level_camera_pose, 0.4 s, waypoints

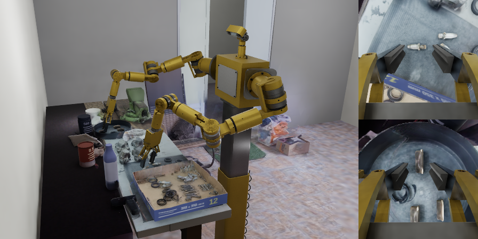R -511 835 2101, -28 95 -10, -35 -1 94, 43. L -173 826 1578, -23 95 21, 67 0 74, 55. Camera 869, 0 34 94, 100 0 0
R372709775472595490465499594043 L457706645477595521567500574055

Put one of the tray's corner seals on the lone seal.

R372689775471595490465499594044 L461694637475595521565501576056
